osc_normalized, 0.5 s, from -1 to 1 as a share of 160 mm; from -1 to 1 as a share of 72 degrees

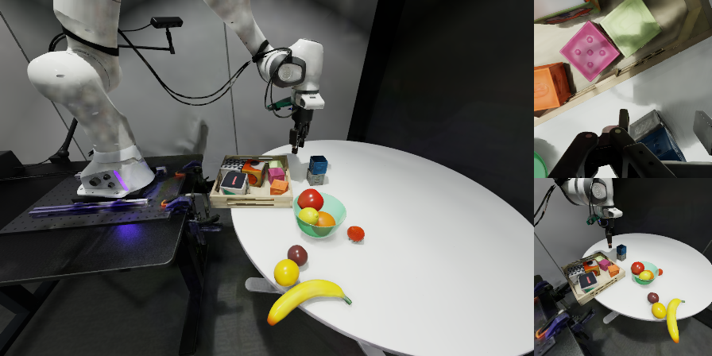R 606 52 137, -3 0 -100, 61 79 -1, 64. Camera 394 -641 478, 11 82 -56, 99 -13 0

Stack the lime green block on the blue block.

[-0.334, 0.159, -0.141, -0.001, 0.000, -0.518, -0.45]
